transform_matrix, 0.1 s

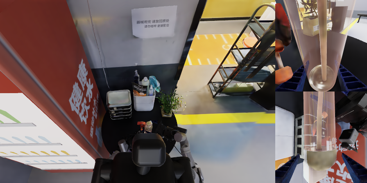R 376 -73 208, 45 78 -43, -87 49 0, 100. L 379 -75 52, 57 -80 -18, -81 -58 1, 62. Camera -89 24 1432, 56 0 -83, -1 -100 0
right matrix: -0.212 -0.870 0.446 0.376 -0.378 0.494 0.783 -0.073 -0.901 -0.003 -0.433 0.208; gripper: 0.100
left matrix: 0.110 -0.815 0.570 0.379 -0.141 -0.580 -0.802 -0.075 0.984 0.008 -0.179 0.052; gripper: 0.062

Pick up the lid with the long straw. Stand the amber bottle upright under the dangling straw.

right matrix: -0.201 -0.874 0.442 0.366 -0.386 0.486 0.784 -0.090 -0.900 -0.013 -0.435 0.224
left matrix: 0.115 -0.815 0.568 0.378 -0.147 -0.579 -0.802 -0.074 0.982 0.008 -0.186 0.049; gripper: 0.021
